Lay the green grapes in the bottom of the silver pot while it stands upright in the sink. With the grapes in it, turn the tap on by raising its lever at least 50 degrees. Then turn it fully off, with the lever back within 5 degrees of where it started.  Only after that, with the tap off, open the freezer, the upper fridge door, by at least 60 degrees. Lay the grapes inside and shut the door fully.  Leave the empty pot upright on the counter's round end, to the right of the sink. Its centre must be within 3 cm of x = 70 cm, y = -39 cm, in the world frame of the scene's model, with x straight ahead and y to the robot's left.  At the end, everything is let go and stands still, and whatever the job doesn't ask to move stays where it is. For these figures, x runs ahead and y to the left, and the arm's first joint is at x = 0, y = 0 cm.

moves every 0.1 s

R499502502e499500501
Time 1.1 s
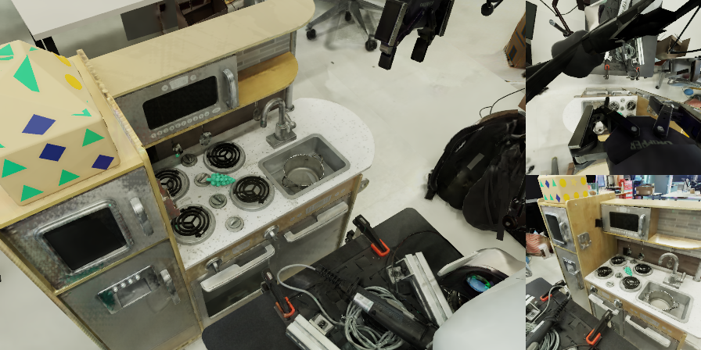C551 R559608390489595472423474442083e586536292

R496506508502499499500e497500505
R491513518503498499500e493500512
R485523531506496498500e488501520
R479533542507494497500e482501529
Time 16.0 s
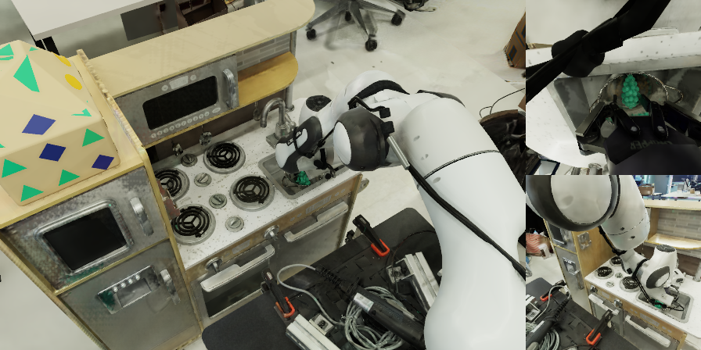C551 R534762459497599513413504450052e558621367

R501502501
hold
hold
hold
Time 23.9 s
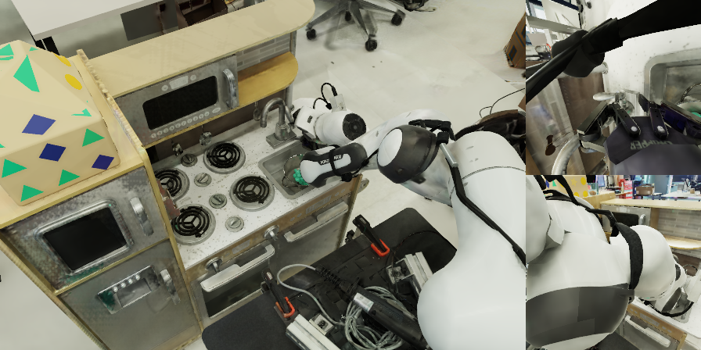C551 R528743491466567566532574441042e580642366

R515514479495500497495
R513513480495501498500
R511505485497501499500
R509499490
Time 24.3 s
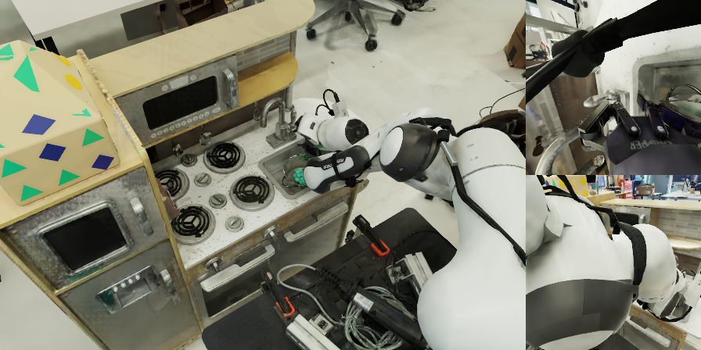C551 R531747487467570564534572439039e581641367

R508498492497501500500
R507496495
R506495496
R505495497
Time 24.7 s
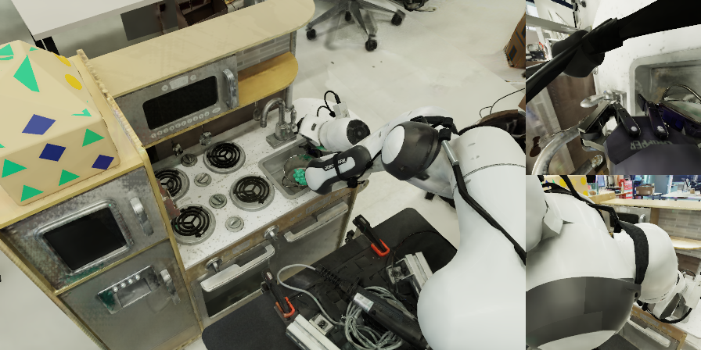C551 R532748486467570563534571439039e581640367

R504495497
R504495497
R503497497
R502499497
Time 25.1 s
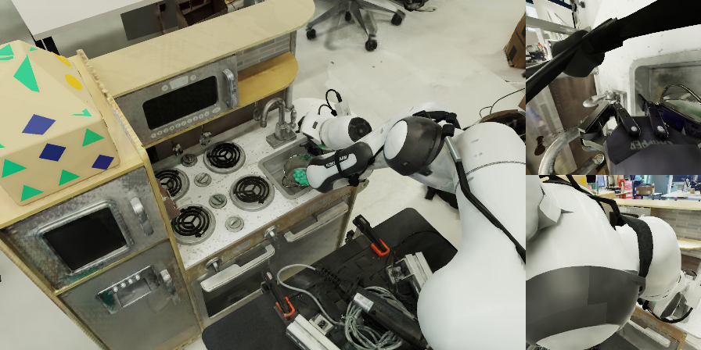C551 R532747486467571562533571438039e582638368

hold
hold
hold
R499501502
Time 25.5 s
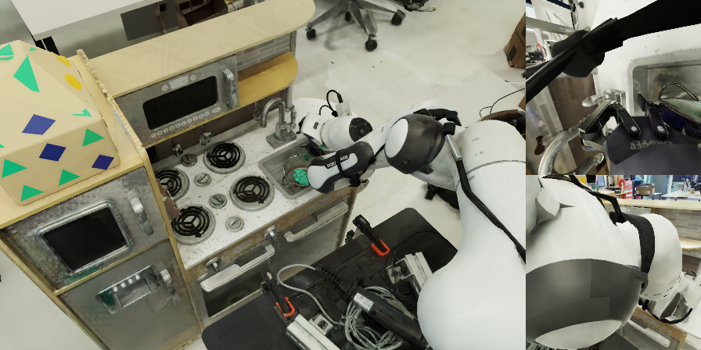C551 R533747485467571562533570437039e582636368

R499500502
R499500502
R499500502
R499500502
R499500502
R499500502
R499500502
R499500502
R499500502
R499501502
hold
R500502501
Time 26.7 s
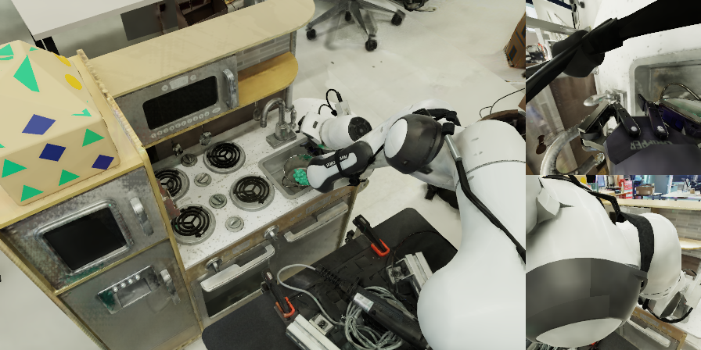C551 R532746486467571562533571437039e582636368

R501503500
R501503500
R500502500
hold
hold
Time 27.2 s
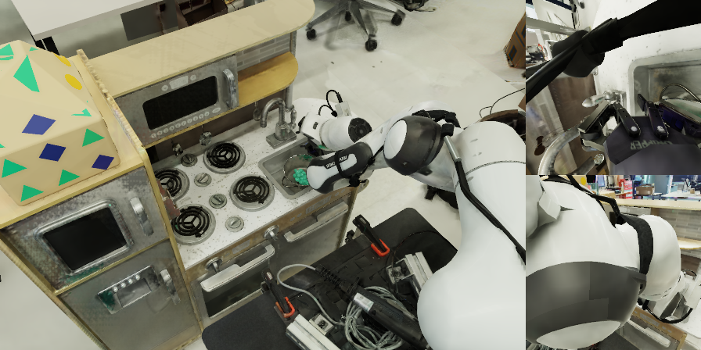C551 R533747486467571562533571437039e582637368

hold
hold
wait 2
R499494502500500500486
R498488504500500500486
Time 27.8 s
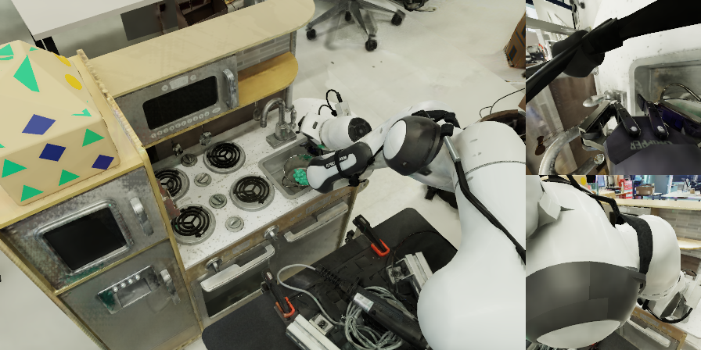C551 R532746486467571563533571437032e581637368

R495477509500500500469
R493466513500500499478
R487463521499500499475
R482466527498500499481
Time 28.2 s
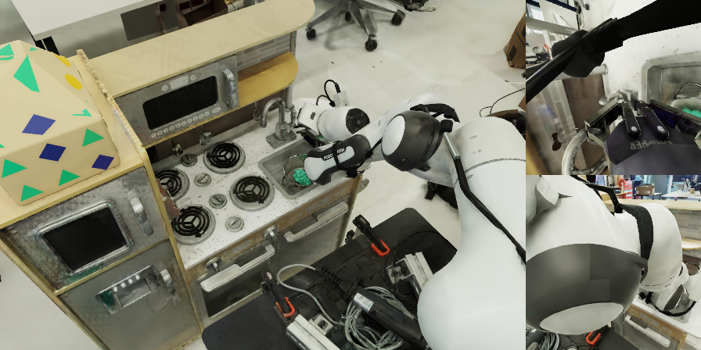C551 R530739491467569564532572439006e580634368

R485477520497500499490
R486486519
R488493517
R489498519
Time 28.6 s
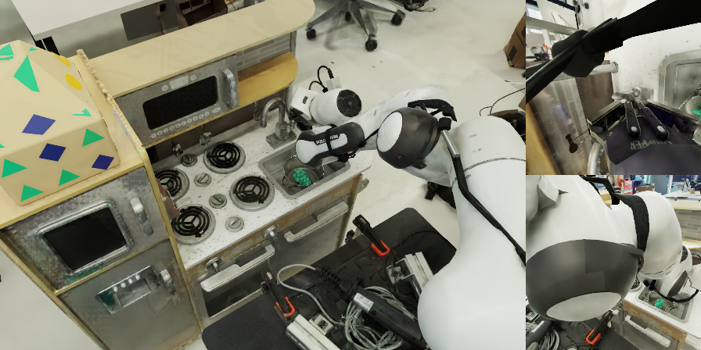C551 R525733497468571562532570436000e577634368

R489501520
R490505519
R491507519
R495507514
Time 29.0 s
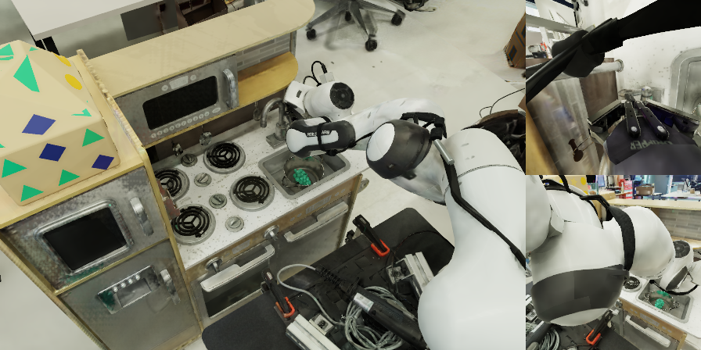C551 R521733501467572561532570436000e574640367

R500508509
R504509504
R506508501
R505506500
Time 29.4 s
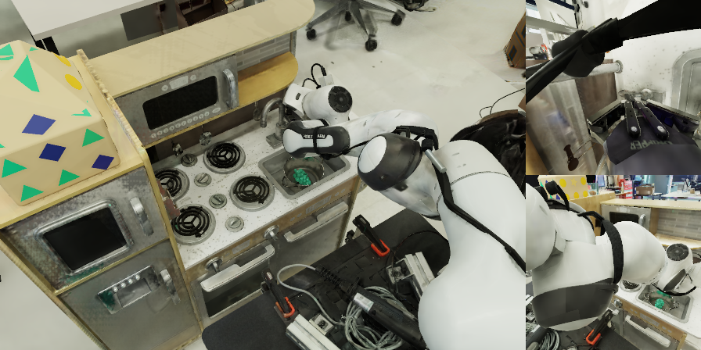C551 R521736502468571562531570436000e570647364

R502503500
R501502500e496498500
R501502500e496497501
R500503499501498499500
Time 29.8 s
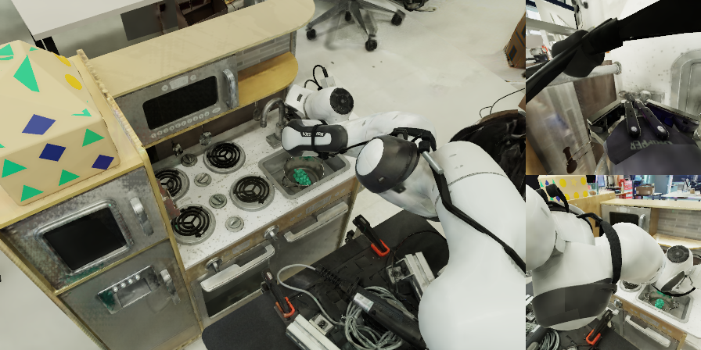C551 R522737502468571563530571436000e569648364

R501505497501497498500
R501506496501497498500
R502507495501497498500
R502508495500498498500
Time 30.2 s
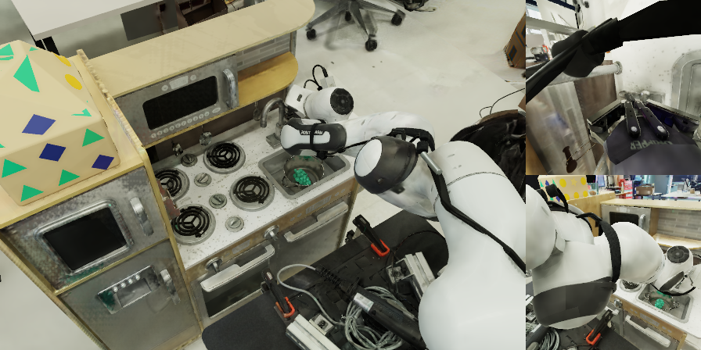C551 R522736503467570563531571437000e569647364

R502508495
R502509494
R502509494
R502509494
R502509494
R502509494
R502509494
R502509494
R502509494
R502509494
R501504496
R500500498
R502488496
R503475493
R511470482498500498500
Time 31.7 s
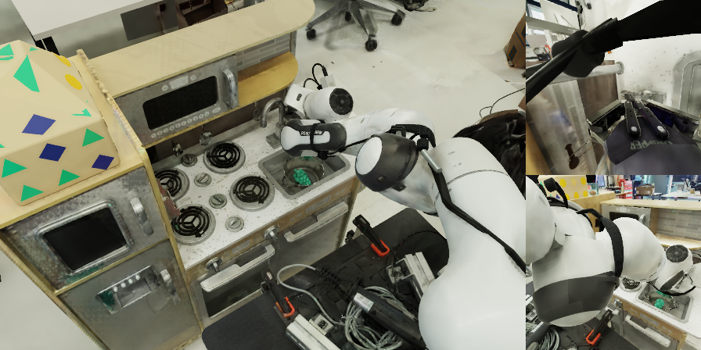C551 R522734503468569565531572438000e570644365

R519469470496501498500
R529472459493502497500
R530481461492502497500
R530483453487504497500
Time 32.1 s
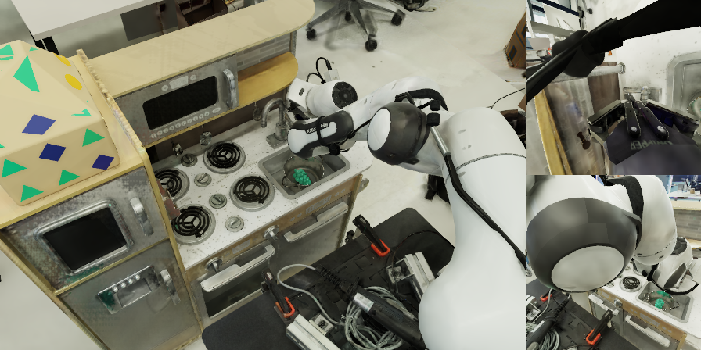C551 R525727498471571564531571436000e573626369

R527482446484505498500
R524480441482506498500
R518479438478506498500
R515480436473507498500
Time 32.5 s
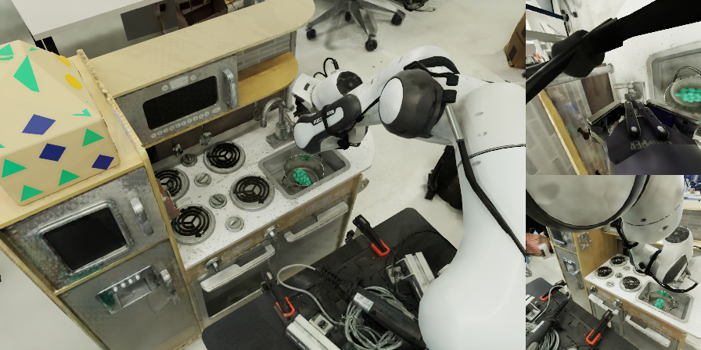C551 R529723488474580555526560425000e575609370

R511480436470507498500
R508479436470507499500
R505479436470507500500
R503480435471508501500
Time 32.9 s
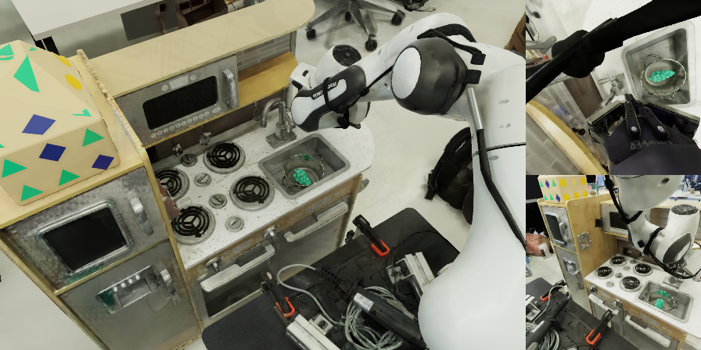C551 R529719475478592532519536409000e576595367

R500480436473508501500
R497480436475509501500
R493478437479509501514
R490477438482509501500
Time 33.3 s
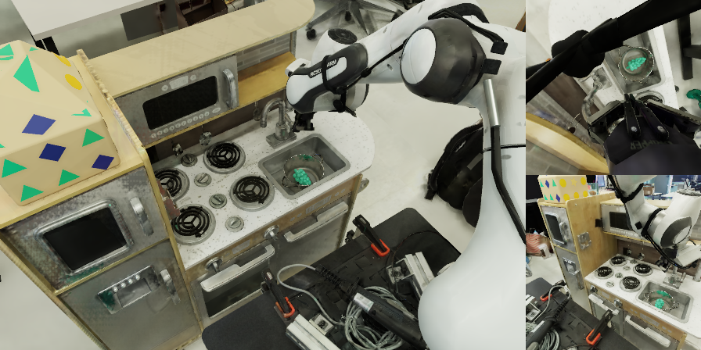C551 R526715463478597514510517402002e576587364

R489477440485509501500
R488477441489510501496
R486476442492510500492
R486477443495510499494
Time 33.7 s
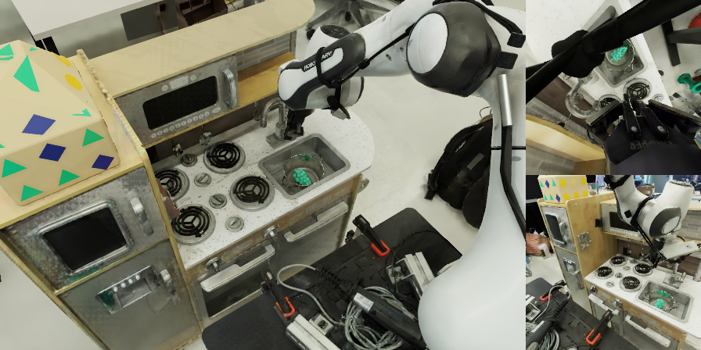C551 R518709450477597505498505400006e574578360

R484476445497510499500
R484475446499510499500
R485476447499510499500
R486476447499511499506
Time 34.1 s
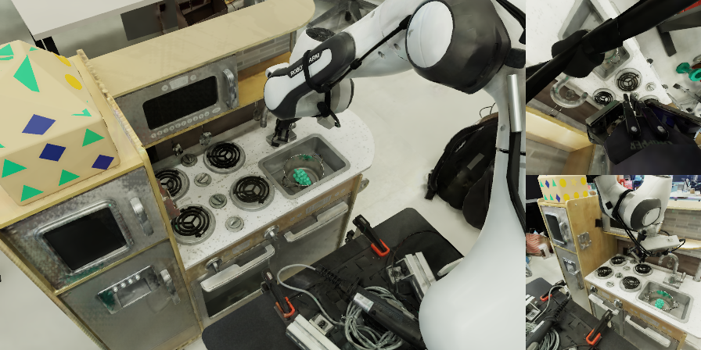C551 R509703438477597506487503401007e570570354

R487476448500511499506
R489476449500511499505
R490476449500511499500
R490477449500512499500
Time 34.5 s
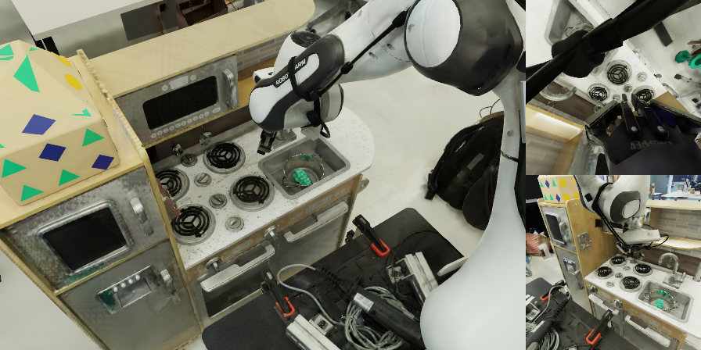C551 R500698427476597508476502403013e566562347

R491477451500511499500
R491478451501512498506
R492478451501512498506
R492478452501512498505
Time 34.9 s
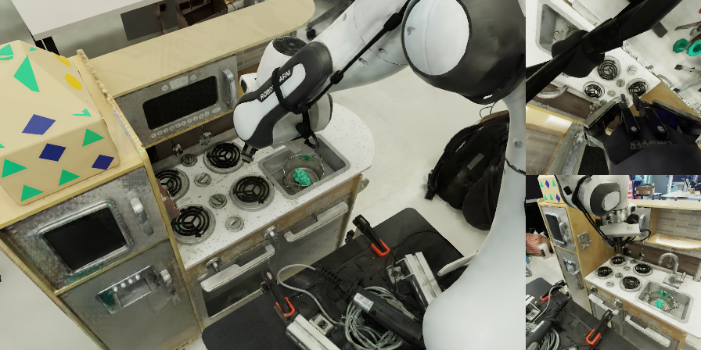C551 R492692416477597510464501407019e561556339

R492478452501511499500
R493478453501512499500
R494479455501512499500
R494479455501512499506
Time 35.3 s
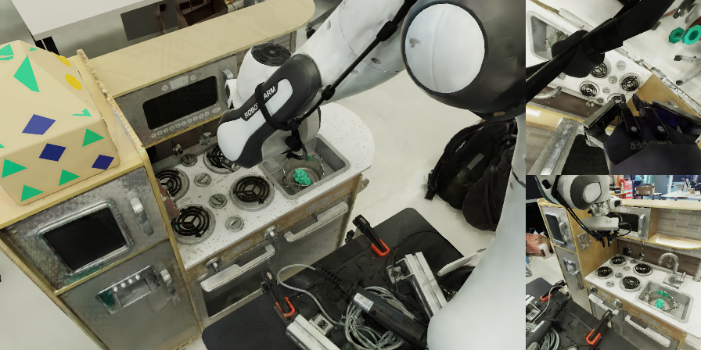C551 R485687406478597513454501411019e557551331

R493479455501512499506
R493480456501511499505
R494480457501511498500
R494480457501511498500
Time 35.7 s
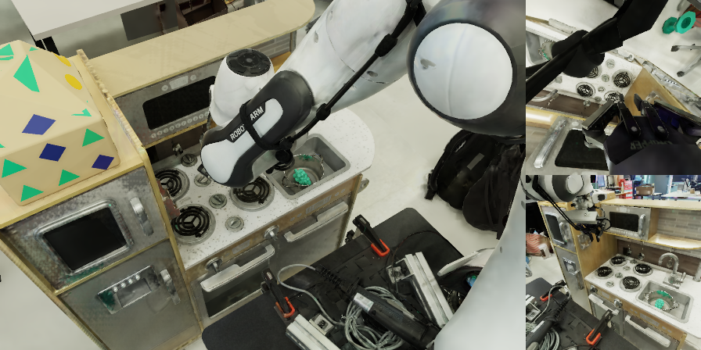C551 R475680393478596516442500418025e555547322

R495481458501511498500
R496481458500511498506
R496482457500511498506
R498483459500511497505
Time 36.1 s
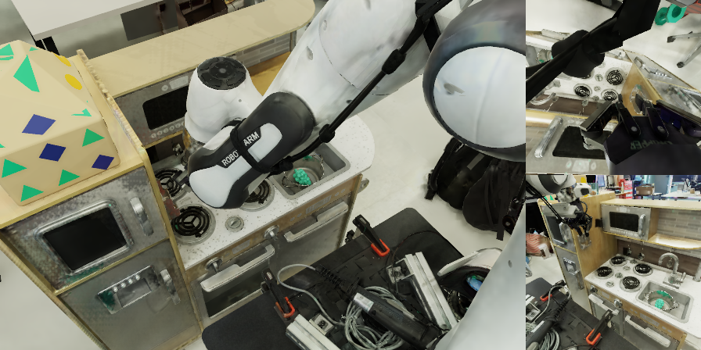C551 R467675382478596518433499426031e554544314

R497483459500511497500
R497483459500511497500
R497483461500510497500
R497483462500510497506
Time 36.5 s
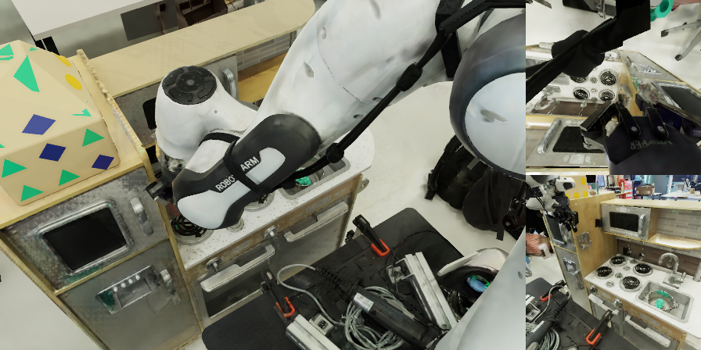C551 R459669370480596520425498434032e554542308

R496483463501511497506
R495483464501511497500
R489487467501511496500
R485491471501510496500
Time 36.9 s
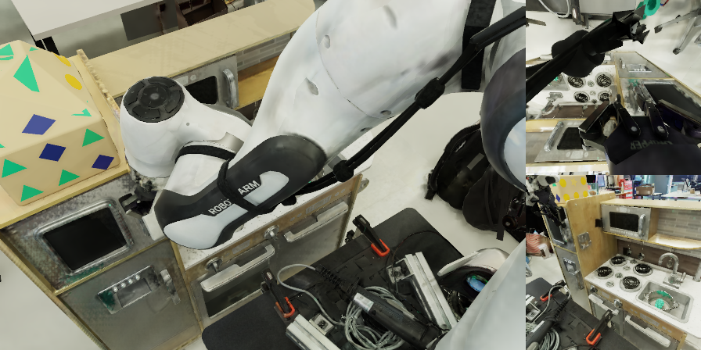C551 R453664359482596522418497443037e555541304

R484496477501509497500
R487506491501506497500
R491515502501504496500
R496519509500502496500
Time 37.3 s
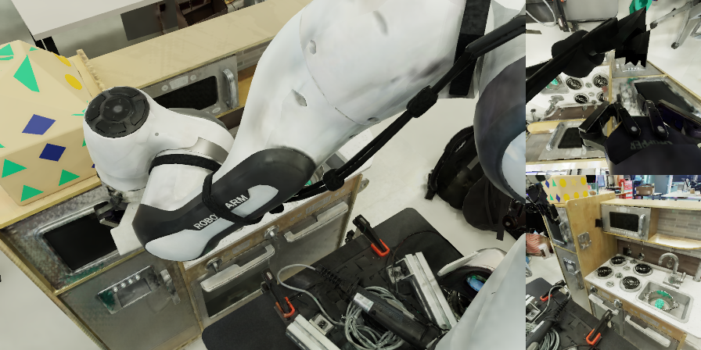C551 R446662354483596523414497449037e552542304

R498521512500501496500
R500519512501500496500
R502516512501499496500
R503514511501499496500
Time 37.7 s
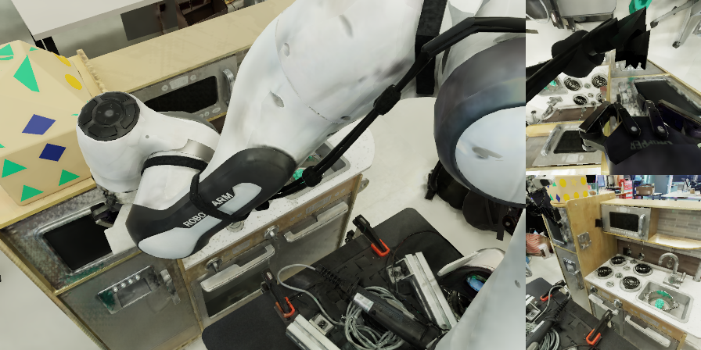C551 R443666356484596522414497450037e548544307

R505511508501499497500
R505511508501499497500
R505511508501499497500
R504512509502499497500
